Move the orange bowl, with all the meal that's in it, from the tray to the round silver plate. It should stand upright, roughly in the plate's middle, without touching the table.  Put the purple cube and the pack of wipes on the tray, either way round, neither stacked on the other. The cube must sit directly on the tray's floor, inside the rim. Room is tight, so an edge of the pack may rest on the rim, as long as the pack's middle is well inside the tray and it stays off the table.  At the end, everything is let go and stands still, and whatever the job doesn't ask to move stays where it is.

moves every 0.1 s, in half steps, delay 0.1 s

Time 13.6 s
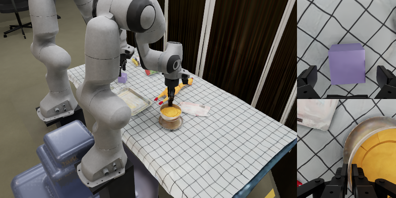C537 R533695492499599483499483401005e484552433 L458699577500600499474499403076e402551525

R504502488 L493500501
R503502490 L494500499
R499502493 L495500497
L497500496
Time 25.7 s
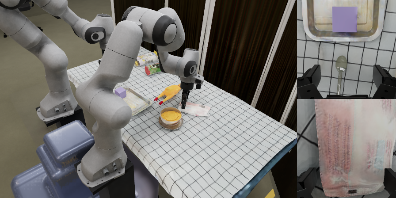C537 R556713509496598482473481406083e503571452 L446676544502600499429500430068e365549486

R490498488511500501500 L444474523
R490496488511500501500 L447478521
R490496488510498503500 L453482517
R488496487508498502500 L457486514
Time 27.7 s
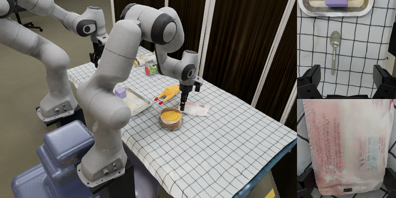C537 R554712506496599489473488404083e503568449 L433669550500600500428500430068e354556476

R504502504
R504502504
R504504504
R504506504
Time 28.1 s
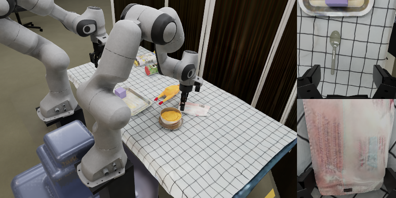C537 R554713506496599489473488404083e503569449 L433669550500600500429500430068e354556476

R504506504
R503506504
R504504502500500500460
R504504502500500500460
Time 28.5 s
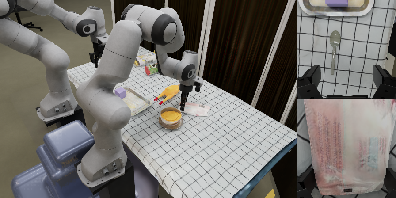C537 R554713507496599489473488404081e503569449 L433669550500600500429500430068e354556476

R502504501500500500460
R501506498500500500460
R501506498500500500460
R501506498500500500460
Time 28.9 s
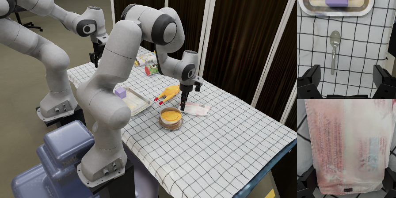C537 R555713507497599489473489404078e503569449 L433669550500600500429500430068e354556476

R501506498
R501506498
R501506498
R501506498
R501474498
R501442498
R494396499
R485350499500502500490
R482360496
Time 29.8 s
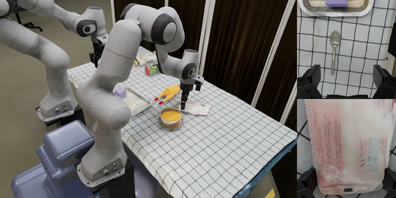C537 R555710508496599489472489405078e502568448 L433669550500600500429500430068e354556476

R443360498498508499490
R404374499496514498490
R378408497496518498490
R369432495495520497490
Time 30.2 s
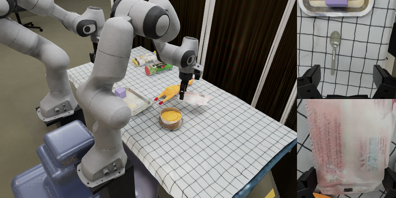C537 R550694512496599490468490406078e495561443 L433669550500600500429500430068e354556476

R371452489496522496490
R405462479496518496490
R413464481497518496490
R416464485498518495490
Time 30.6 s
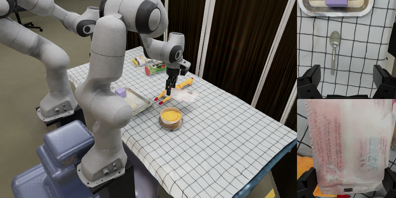C537 R534692514496599489460488409078e487557442 L433669550500600500429500430068e354556476

R407464489498520495490
R420464489500516496490
R415464491501518494490
R413466490501520494490
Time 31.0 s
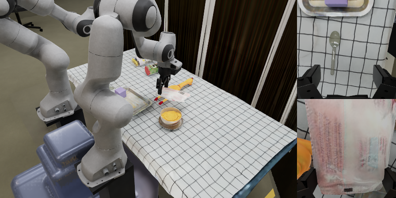C537 R522691516495599487453487413078e483555441 L433669550500600500429500430068e354556476

R405466493499520493490
R423466488501516494490
R420466491501516494490
R420468491501518494490
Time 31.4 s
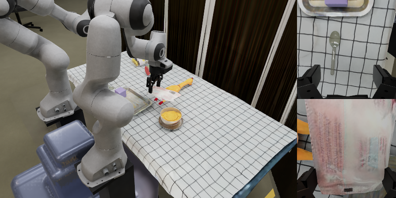C537 R510691518495599487445486417078e479554441 L433669550500600500429500430068e354556476

R410468493500520491490
R427468490500516491490
R422468490502518492490
R422470490502518492490
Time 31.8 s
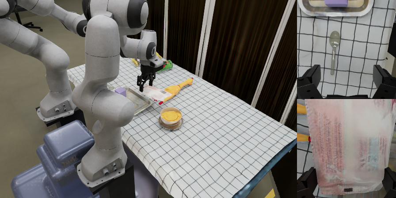C537 R498691520495599486439486422078e476553441 L433669550500600500429500430068e354556476

R415470491502520492490
R432470488501516494490
R431486490501516494490
R434500489499518493490
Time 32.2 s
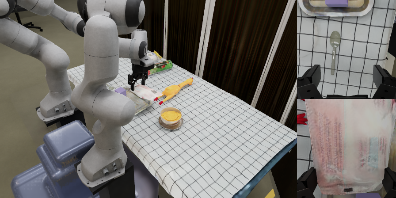C537 R486691522495599486433487427078e473553441 L433669550500600500429500430068e354556476

R431514490499518493490
R445514490501514494490
R464524491501508494490
R485530490501506494490
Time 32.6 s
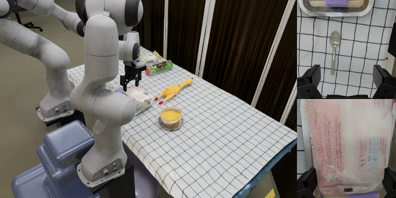C537 R476694523495599486427487433078e472554443 L433669550500600500429500430068e354555476

R499532488501504494490
R504528488499502493490
R505522489499500493490
R506514492501500494490
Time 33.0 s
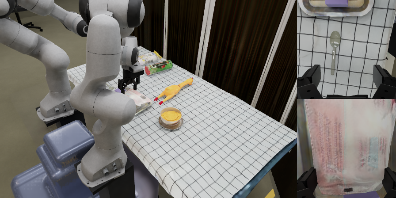C537 R473701522495599486426487435078e473556447 L433669550500600500429500430068e354555476

R507508495501500494490
R507504495502500492490
R507504495500500491490
R507504495500500491490
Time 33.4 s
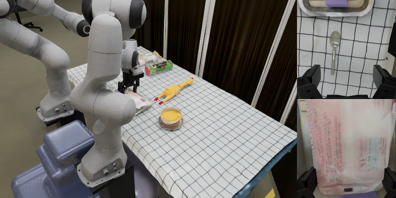C537 R473704522494599486425487435078e474558450 L433669550500600500429500430068e354555476

R507498495501498494490
R508492497501498494490
R511488496501498494490
R511484496501498494490
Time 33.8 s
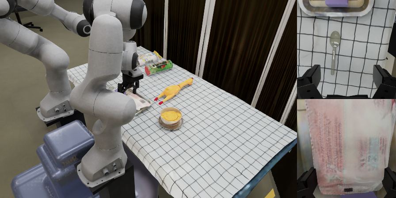C537 R472707522494599486425487435078e474559452 L433669550500600500429500430068e354555476

R512484499502498492490
R510482498502498492490
R508484497501500494490
R506484496
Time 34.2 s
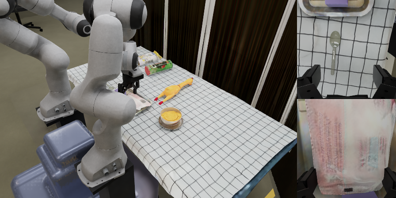C537 R473707522496599486425488435078e474559451 L433669550500600500429500430068e354555476

R504484496
R504486493
R502492492
R499496488
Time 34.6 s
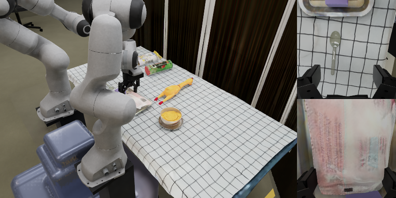C537 R474705523497599488425490435078e474558451 L433669550500600500429500430068e354555476

R499500488
R500502491
R500502496
hold
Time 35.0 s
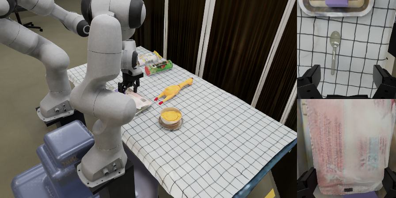C537 R474705522498599487425489435078e473557450 L433669550500600500429500430068e354555476

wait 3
R493512510
R485524517
R487526516
R489528517
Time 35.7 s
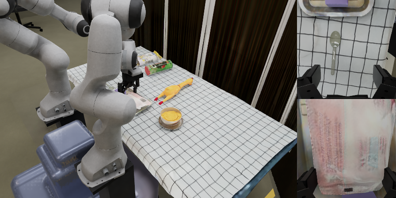C537 R473705521498599486425490435078e473557450 L433669550500600500429500430068e354555476

R494534517
R497540519
R498540521
R498538521
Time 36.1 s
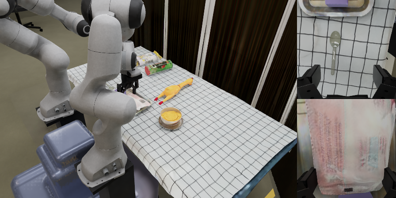C537 R472707521499599485425489435078e473558451 L433669550500600500429500430068e354555476

R497532523
R497526523
R497522523
R496520522
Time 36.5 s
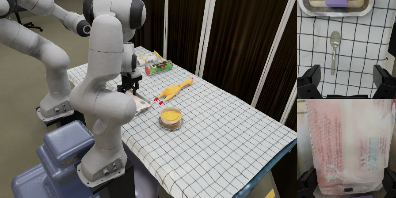C537 R473709521499599485425489435078e474559453 L433669550500600500429500430068e354555476

R496520522504500502514
R496518518504500502507
R498514513502500501507
R499508506
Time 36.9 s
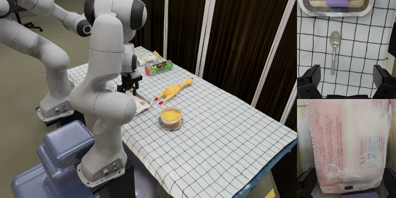C537 R472710523498599487425490435084e474561455 L433669550500600500429500430068e354555476

R499504502
R501502498
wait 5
R501470498
R501438498
R499394497
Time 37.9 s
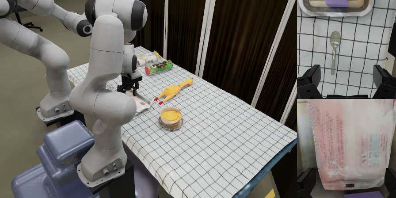C537 R472711524498599487425490435085e474561455 L433669550500600500429500430068e354555476

R498356495
R495330488
R493318483
R493364479
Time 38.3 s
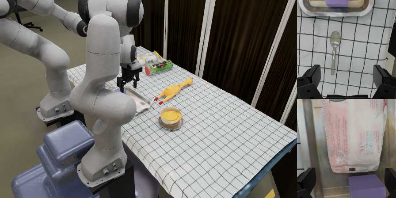C537 R473695526499599488424491436085e471555446 L433669550500600500429500430068e354555476

R492416476497498505500
R490462475496498507500
R488490474495498506500
R488498474495496506500
